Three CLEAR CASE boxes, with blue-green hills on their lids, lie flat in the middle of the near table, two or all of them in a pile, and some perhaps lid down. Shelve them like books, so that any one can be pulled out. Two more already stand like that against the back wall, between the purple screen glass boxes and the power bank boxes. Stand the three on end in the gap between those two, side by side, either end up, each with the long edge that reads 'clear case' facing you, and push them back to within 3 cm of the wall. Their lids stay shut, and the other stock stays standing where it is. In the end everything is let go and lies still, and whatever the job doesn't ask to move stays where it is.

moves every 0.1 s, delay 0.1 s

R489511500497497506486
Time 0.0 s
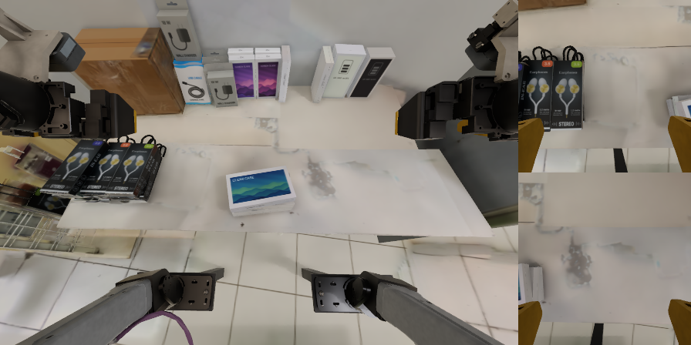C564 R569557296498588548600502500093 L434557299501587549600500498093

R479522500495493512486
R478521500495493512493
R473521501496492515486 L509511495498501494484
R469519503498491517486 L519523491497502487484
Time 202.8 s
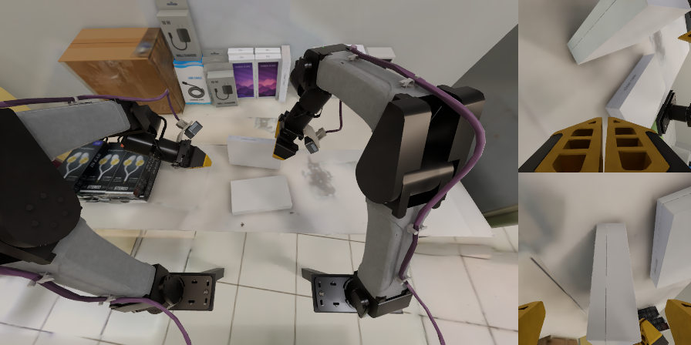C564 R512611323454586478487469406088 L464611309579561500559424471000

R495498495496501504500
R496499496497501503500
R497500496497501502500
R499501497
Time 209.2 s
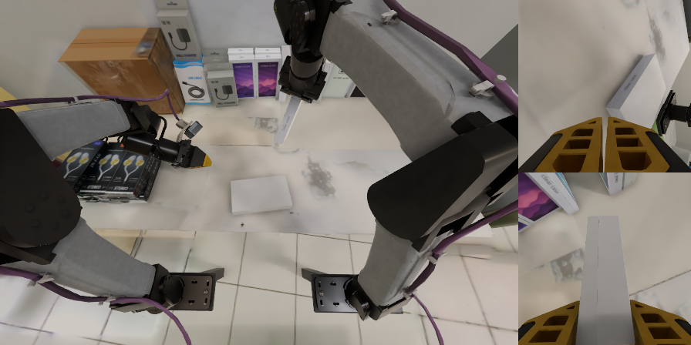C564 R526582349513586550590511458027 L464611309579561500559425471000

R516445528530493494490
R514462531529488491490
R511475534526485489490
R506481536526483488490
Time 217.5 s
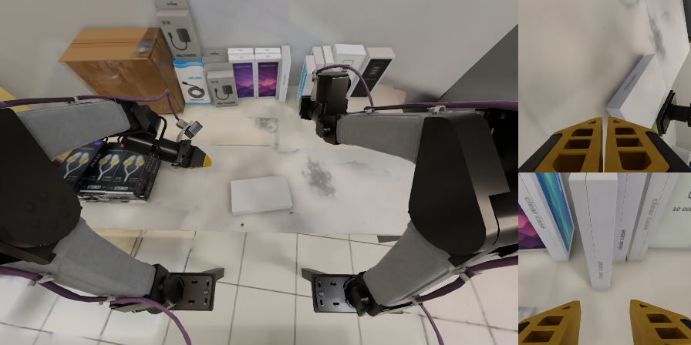C564 R542608366503546589600500497027 L464611309579561500559425471000

R495529515511502500476
R496524512509502500488
R498518515506502500500
R499508521506502500500
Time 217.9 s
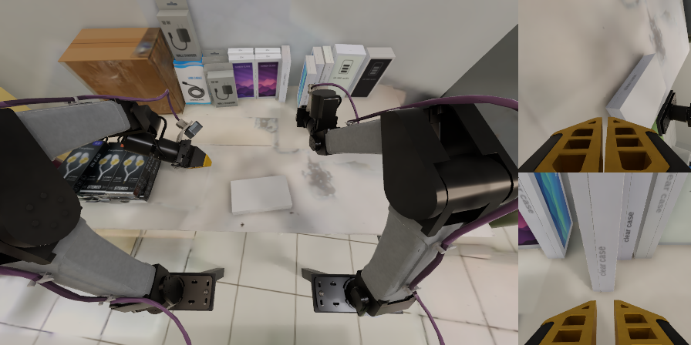C564 R542618369502542591600500497009 L464611309579561500559425471000

R499502527505502499500
R499499530505502499500
R499497527504502499500
R501498525502502499500
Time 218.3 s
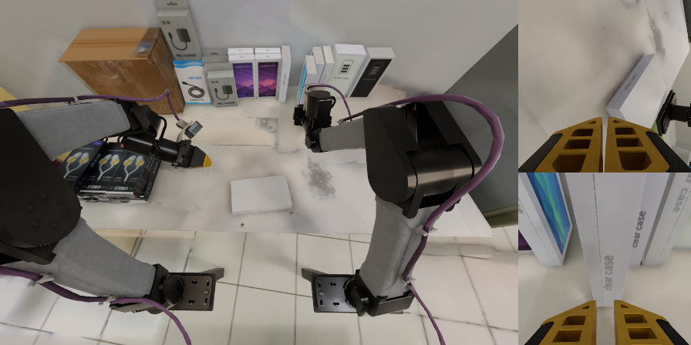C564 R540620377502539592600501497009 L464611309579561500559425471000

R503501524
R504504524
R505504524
R506506523
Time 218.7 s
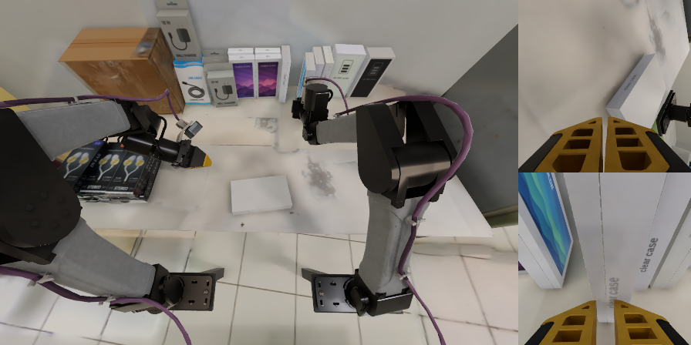C564 R540619385502537593600501497009 L464611309579561500559425471000

R506507522
R505508522
R505508516
R504508508497501498500
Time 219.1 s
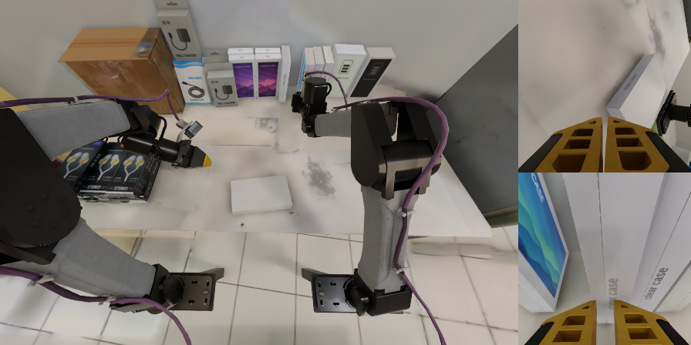C564 R541619391503536593600501496009 L464611309579561500559425471000

R503505489496500499500
R502500474496500500500
R501494461492498503500
R499474458492496506500
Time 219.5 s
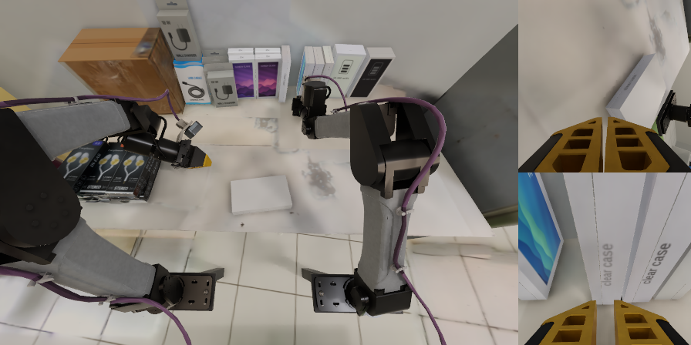C564 R542627383504545589600499496009 L464611309579561500559425471000

R496457475498496507500
R496453475496496510500
R496466467490495512500
R497485465486495511500
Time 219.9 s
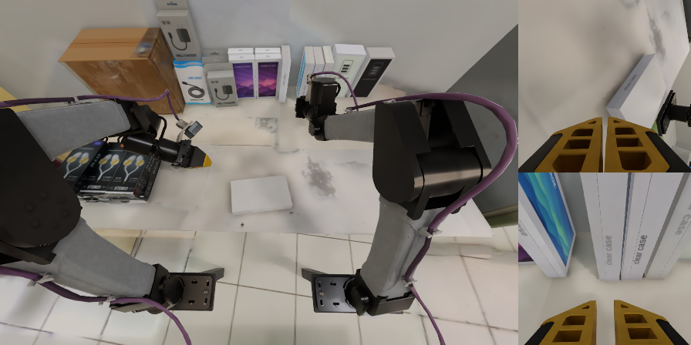C564 R541614376496547588600507501009 L464611309579561500559425471000

R496490459483494511491
R494491455482493512491
R493494458483494511500
R492492455483494512500
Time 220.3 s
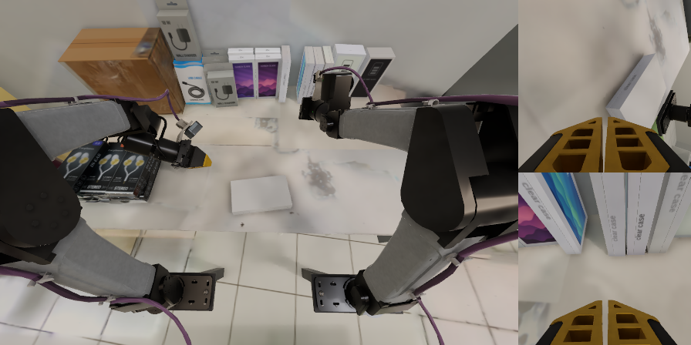C564 R540611365486558581598516505000 L464611309579561500559425471000

R491492452482493513500
R492496454483494511500
R491494452482494512500
R490494449482493512500
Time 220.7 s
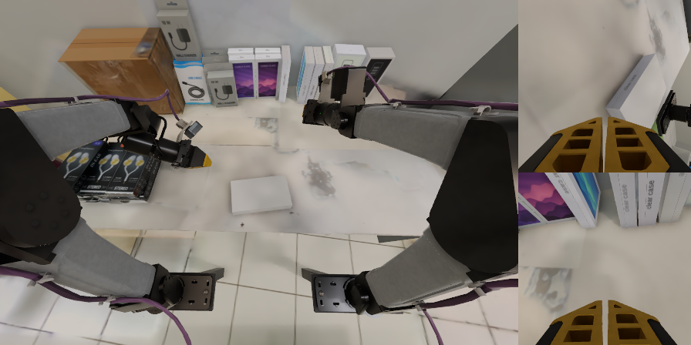C564 R538608355476565572596527508000 L464611309579561500559425471000

R491496452483494511500
R491495449482494512500
R490494446481493513500
R491496450482494511500
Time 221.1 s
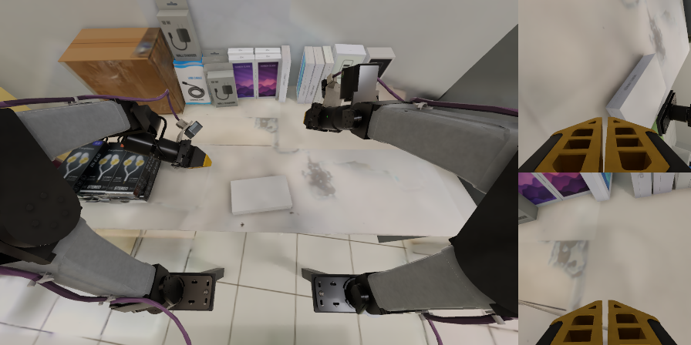C564 R536606344465571561592538510000 L464611309579561500559425471000

R490496447481493512500
R489498444480493513500
R490500449481494512500
R490504446480493512500
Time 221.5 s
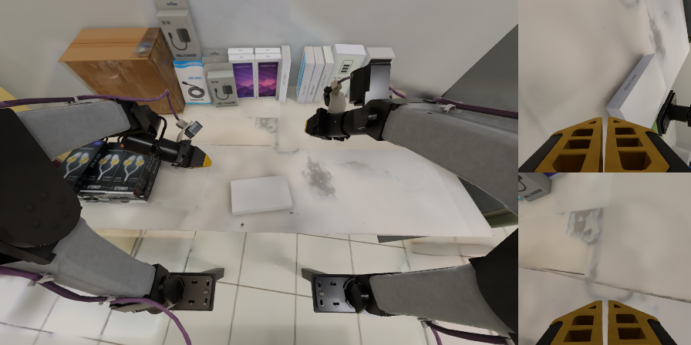C564 R535605332454575548587548509000 L464611309579561500559425471000

R489508444479492513500
R490508450482493511500
R490509448482492512500 L504502489495495499500
R488509447482491513500 L508503478490490498500
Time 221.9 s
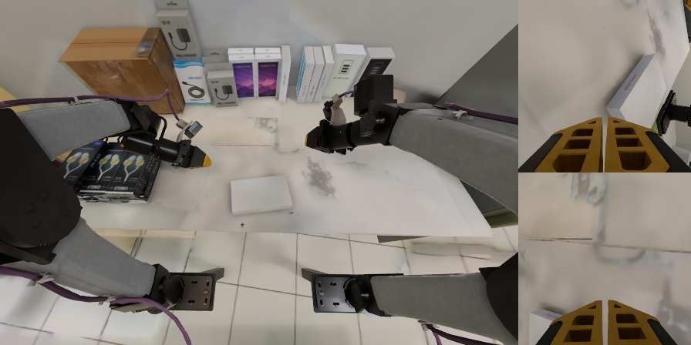C564 R533608322445576534582557504000 L464611309579561500559424472000

R490506453484492512500 L508502478491489498500
R489508450483491513500 L510495481492487499500
R488509447482490514500 L511493483493485498500
R489508453483491512500 L510494486494487498500
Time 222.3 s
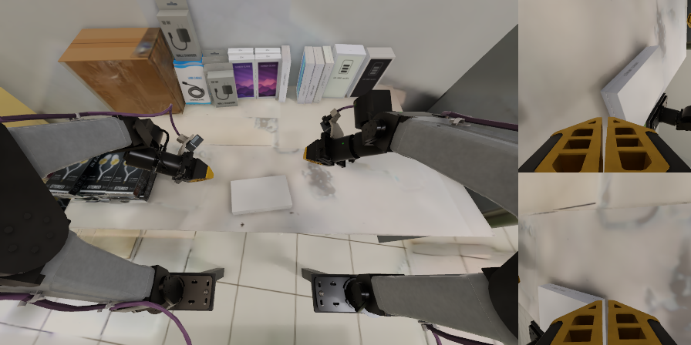C564 R531612312436573522575566502000 L466614299579561501561421491000

R488511454481491513500 L512498487492486497500
R487513458480491514500 L513501491492486497500
R488515461480492513500 L513502491493488497500
R488516466479493512500 L511504498494489497500
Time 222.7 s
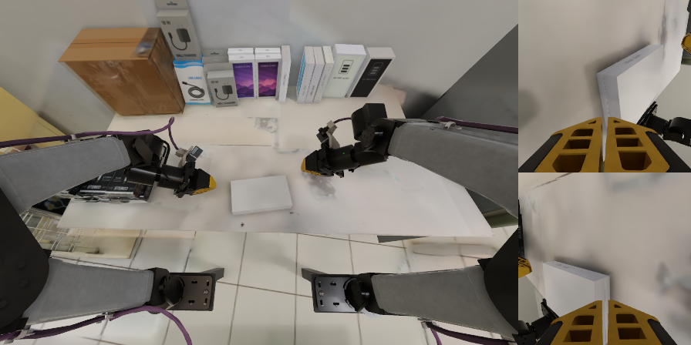C564 R529616304428569509569572500000 L468616292579561504561421509000

R488512472481494511500 L510505505496490497500
R489510476483494511500 L510507505496490497500
R490505480485495510500 L509505505497492497500
R491500485488496509500 L507503507499494498500
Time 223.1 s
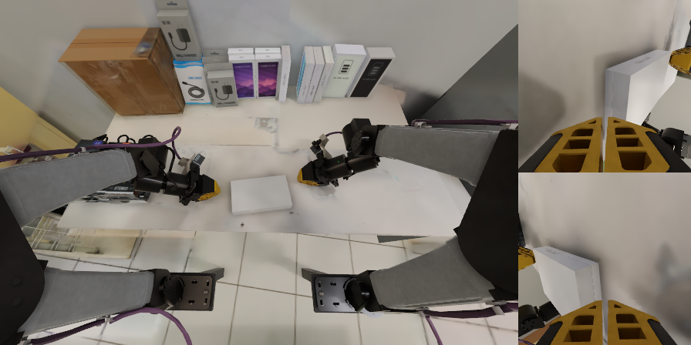C564 R528622300423564497564576494000 L470620290579561506558422522000

R492497488490497508500 L506501508502496498500
R493498488491498507500 L506502507502497498500
R493499487490498506500 L506504505501497498500
R493500488490498506500 L506504505501498498500
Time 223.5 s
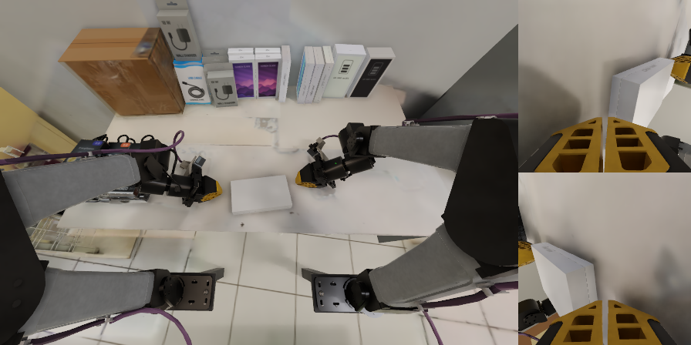C564 R527624300422562494562578494000 L471622291579561509557422526000

R494498488491499505500 L506502504502499498500
R494494489492499505500 L505501504
R494493489492499504500 L505500503
R494492489492499504500 L504499503
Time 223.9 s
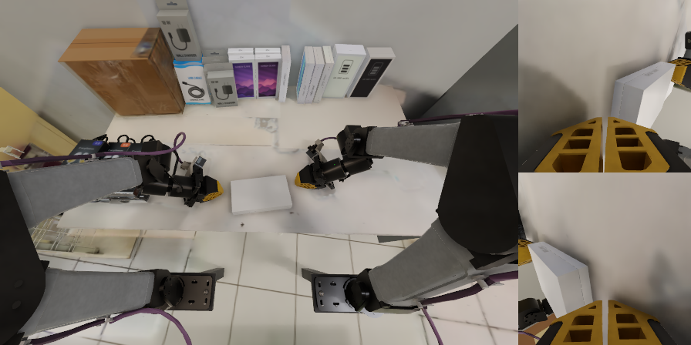C564 R527625299421561493561579493000 L471622292579561510557422526000

R495493489492499504500 L504500502
R495493489492499504500 L505500501
R495494489492500504500 L504500501
R496495489493500503500 L503500500
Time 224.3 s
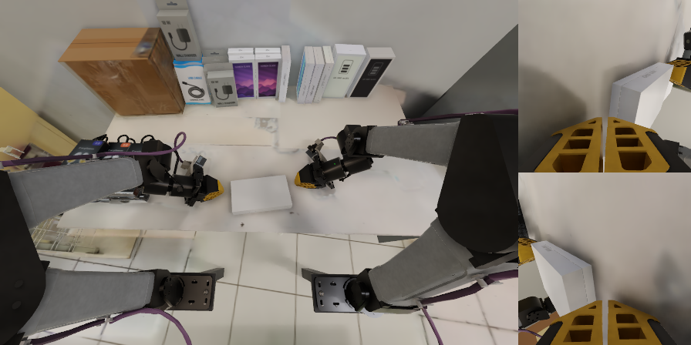C564 R526624299420559492560580492000 L472622292579560511556421525000

R498496491494500502500
R499498493496500501500
R500499496
hold
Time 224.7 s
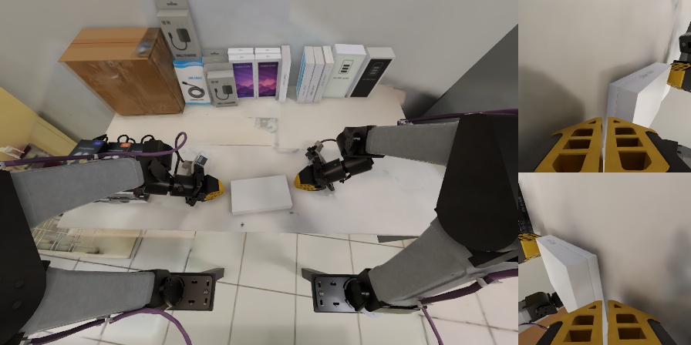C564 R525623297419557489558581488000 L472622293580559511556421524000

hold
hold
hold
R493501497500497500500 L507500496500503500500
R486501494500494500500 L515500492500507500500
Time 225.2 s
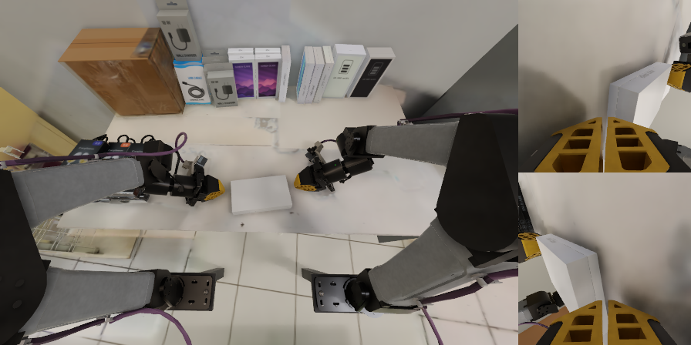C564 R525623297419557489558581488000 L473622292580559510556421524000

R480501490500492500500 L521500489500510500500
R477500488500491500500 L522500488500510500500
R482497491500493501500 L516497493501507498500
R486495495500497503500 L511494498501504496500
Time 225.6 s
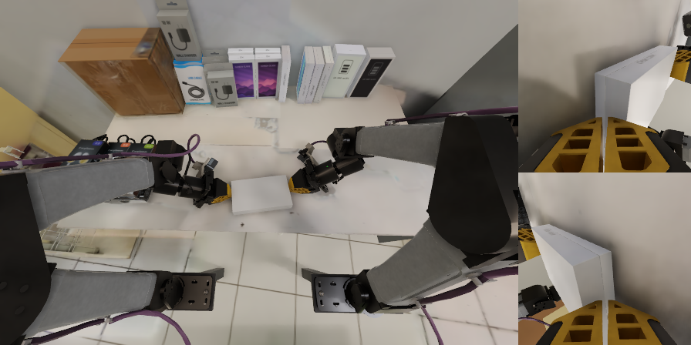C564 R521623294420557482559580492000 L478623289580560503558421519000

R484492494499497506500 L513491498502504494500
R481490493499497507500 L516488499502505492500
R481490493499497507500 L515488499502504492500
R482490494499497507500 L515488499502504492500
R481478494499497508500 L516477499502504491500
R480467495499497509500 L517465500502505490500
R480456496505494511500 L516454501510508491500
R480447497513491513500 L516444503517511491500
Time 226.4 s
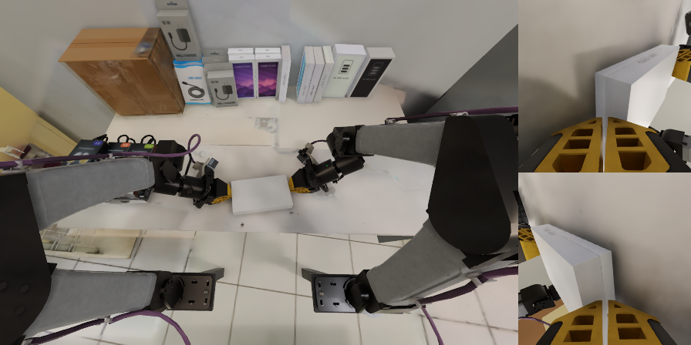C564 R521621295420558481559580494000 L479621289580560501559421519000

R480448497519489514500 L516443505525514491500
R480452497523488514500 L516449506529516491500
R480458498524487515500 L516457505529517491500
R480462498525486515500 L516460507530518491500
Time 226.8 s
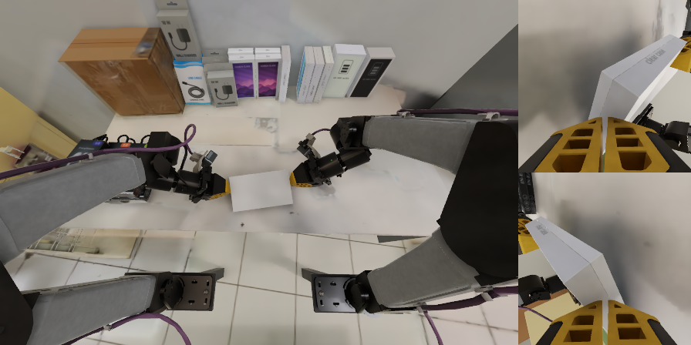C564 R521615296420558484557581513000 L479614290579561504561421501000

R480463501526486515500 L516459510533518492500
R480462503528486515500 L516458513535519492500
R480461505529485515500 L517457515537519492500
R480461507530485515500 L517457517537519493500
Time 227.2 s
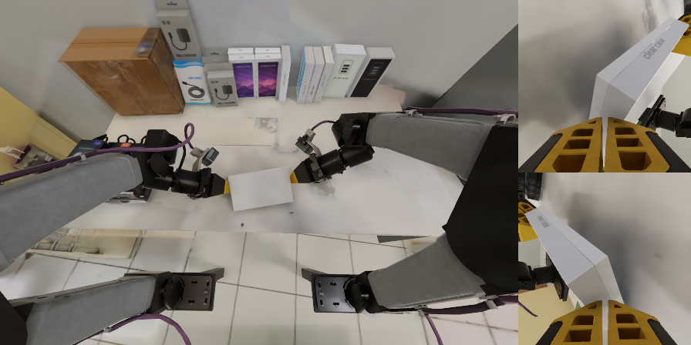C564 R521613297421559486552578536000 L478612290579561506561424479000

R480462508530485515500 L517458518538519493500
R480463507530485515500 L518458519539520493500
R480464507531485515500 L518458521540520493500
R480464508531485516500 L518457522541520493500
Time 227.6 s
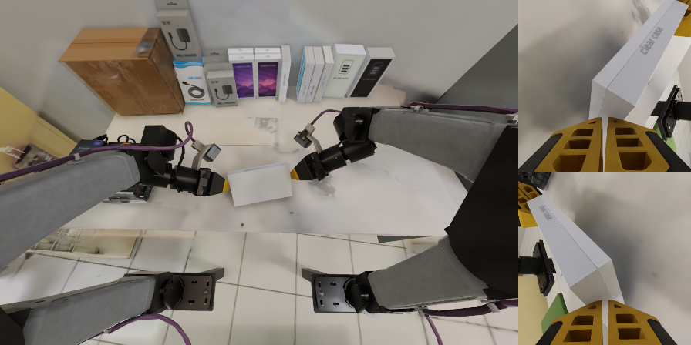C564 R521611300421560489544569558000 L478611292578562507558431457000

R479464509532484516500 L518457524542520493500
R479463510533484515500 L519457524543520494500
R479464509533484515500 L519457524543520494500
R479465508533484515500 L519456523543520494500
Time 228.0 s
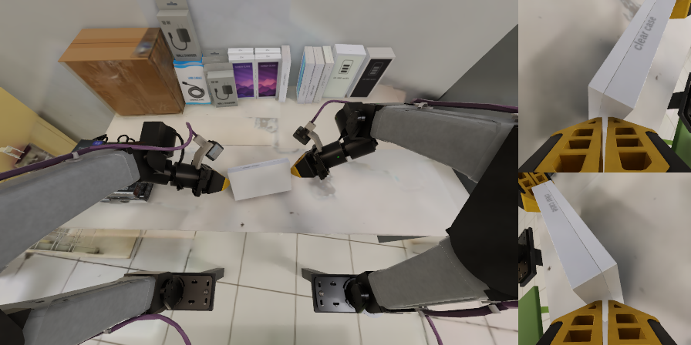C564 R521609303420560493533554577000 L478610295578562511553445436000

R478466507533484515500 L519457523543521494500
R478465506533484515500 L519457522544521494500
R478466504533484515500 L520458520544521495500
R478468502533484515500 L520459519544521495500
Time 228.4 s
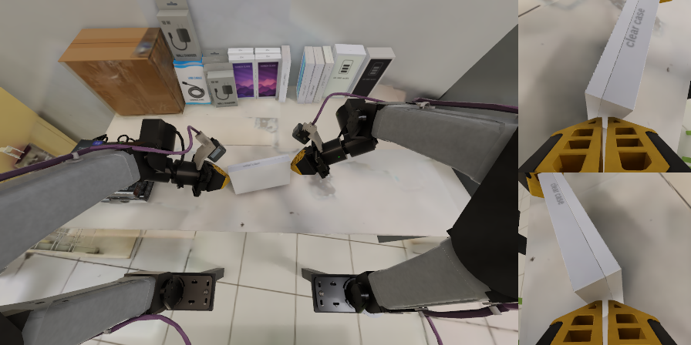C564 R521609306420560497522533592000 L478610298577562515545464418000

R478471499532484515500 L520461515544521495500
R478474495531483515500 L520464512543521495500
R480477493523487515500 L518469509535517494500
R483479495516491514500 L516472508527513493500
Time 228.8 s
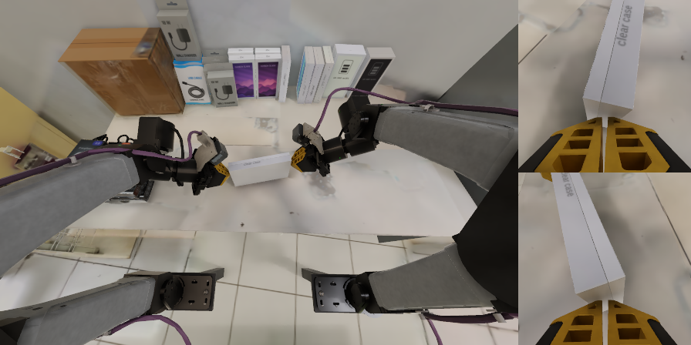C564 R521610307420560502510510599000 L478610300576561520534488407000

R484480496512494513500 L514475509521510493500
R484481497510495511500 L513477509518508494500
R485483497508496510500 L512479508515507494500
R486484498507497509500 L511482507513506495500
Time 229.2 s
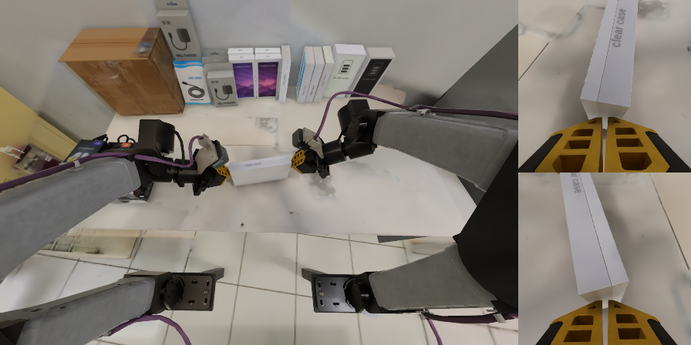C564 R521611307420560503508506600000 L478610300576561522532494406000

R487486498507497508500 L510484507512505496500
R488488498506497507500 L509486507511504497500
R489490498506498506500 L508489507510504498500
R489490498506498506500 L508489505509504498500
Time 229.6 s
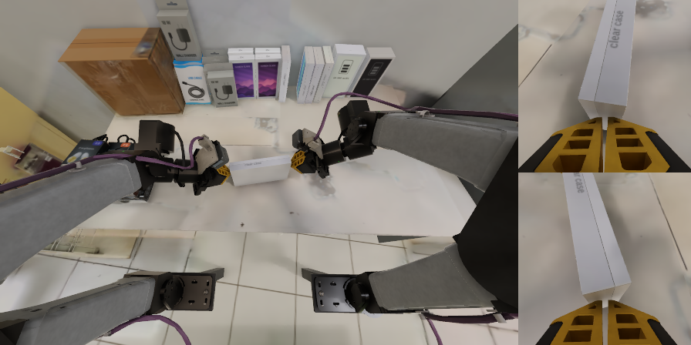C564 R521611308420560504508504600000 L478610301576560524532496405000

R489490497505498506500 L508489505509504498500
R489489495504498506500 L508489503508504498500
R489489495504497506500 L508489503508504498500
R489489495503497506500 L508489503508504498500
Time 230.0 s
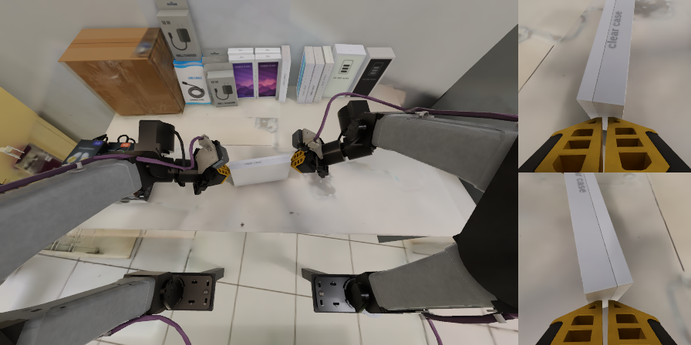C564 R521611308420560505508502600000 L478610302576560524532497405000

R489489495503498506500 L508489503508504498500
R489489495503498506500 L508489503507504498500
R490490496502498506500 L508488503507504498500
R490490495501498505500 L508488503508504498500
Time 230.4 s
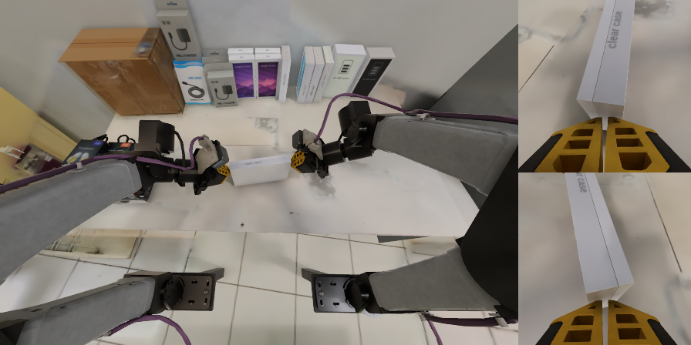C564 R521611308420559506508500600000 L478610302576560524532497405000

R490490495500498505500 L508488503508504498500
R490490495500498505500 L508488503508504498500
R490490495500498505500 L508489503507504498500
R490490495500498505500 L508488503507504498500
R490490495500498505500 L508488503508504498500
R490490495500498505500 L508488503508504498500
R491493496500498506500 L507493503508503497500
R493497496500499506500 L506497503508503497500
R498498498500499505500 L501498503507502498500
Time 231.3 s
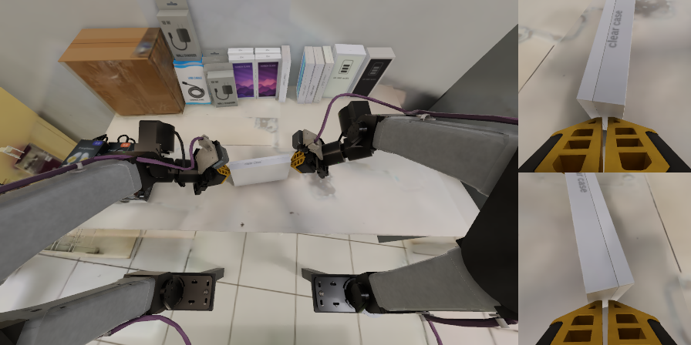C564 R521611308419559507508499600000 L478611302576559525532499405000

R503499499500500503500 L496497503506502499500
R507498500 L493495502505502499500
R511498501 L489494501504502499500
R516496502 L485493499503501499500
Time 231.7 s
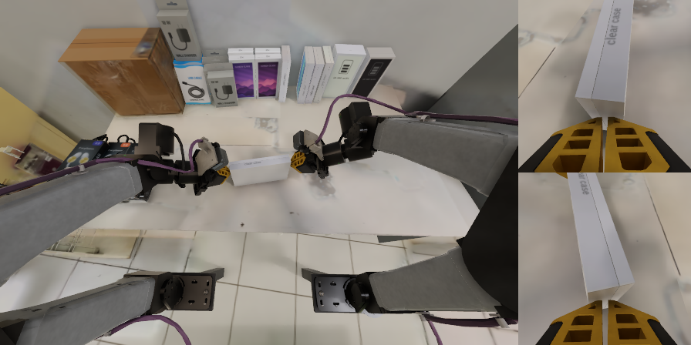C564 R521611308418557506506498600000 L477611302577558526531502405000

R520495504 L482491499
R516487508493503494500 L482487498495497499500
R510481509488504488500 L482483499488494498500
R504476507483505484500 L482480500483491497500
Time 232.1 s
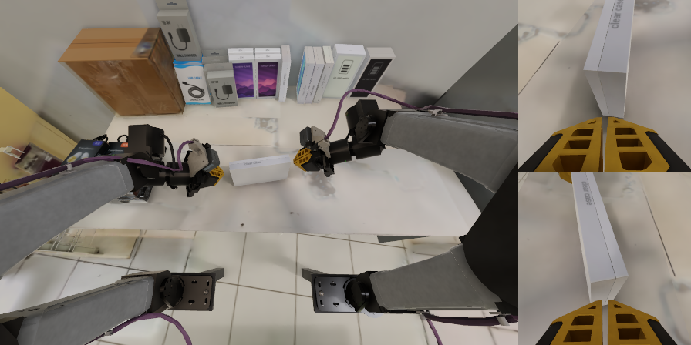C564 R523604309417555506506499600000 L472610301577558526534498406000

R503478503478506479500 L482481497480490496500
R506493497461521479500 L483483492477488495520
R511507495446536480500 L485483490475488495520
R515518494435549480500 L487481489474487495538
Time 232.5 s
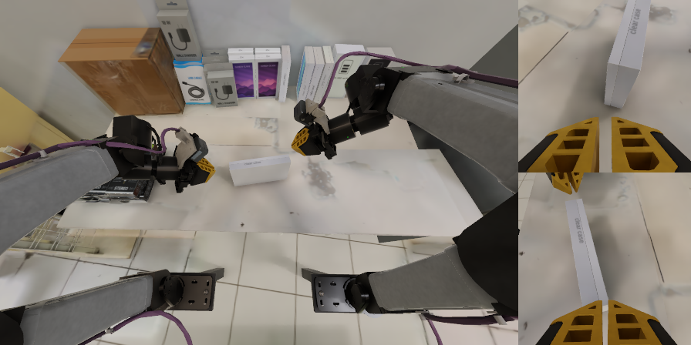C564 R520594311423564500517521596000 L467606301576560524543481412018

R516520497433555479500 L488480489474487495525
R514515500451542482500 L491485490480490496513
R514512501456541482514 L491486489481490497525
R514511502459540482514 L492487490481491497525
